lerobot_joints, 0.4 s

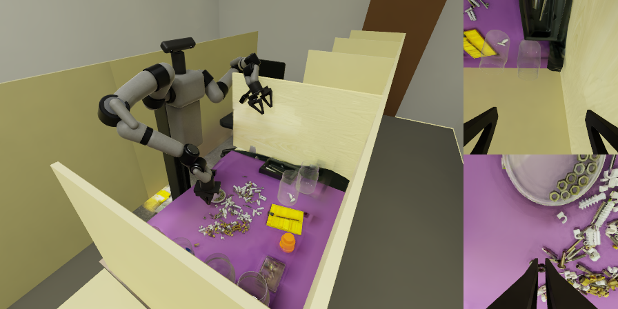R joints -51 74 -78 -118 -24 12 -55, 326 -250 59, 1 0 -100, 89 46 1, 7. L joints 46 105 106 -139 8 -43 -80, 360 172 343, 57 3 -82, -2 100 3, 89. Camera 785 -761 769, -46 69 -56, 83 56 0
{"right_j1.pos": -50.6, "right_j2.pos": 74.3, "right_j3.pos": -78.2, "right_j4.pos": -118.1, "right_j5.pos": -24.1, "right_j6.pos": 12.1, "right_j7.pos": -54.8, "right_grip.pos": 7, "left_j1.pos": 45.9, "left_j2.pos": 105.4, "left_j3.pos": 106.5, "left_j4.pos": -138.6, "left_j5.pos": 8.1, "left_j6.pos": -42.9, "left_j7.pos": -80.0, "left_grip.pos": 99}

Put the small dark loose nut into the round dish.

{"right_j1.pos": -50.6, "right_j2.pos": 73.6, "right_j3.pos": -79.2, "right_j4.pos": -120.1, "right_j5.pos": -24.4, "right_j6.pos": 14.7, "right_j7.pos": -55.4, "right_grip.pos": 0, "left_j1.pos": 45.9, "left_j2.pos": 105.4, "left_j3.pos": 106.5, "left_j4.pos": -138.6, "left_j5.pos": 8.1, "left_j6.pos": -42.9, "left_j7.pos": -80.0, "left_grip.pos": 99}
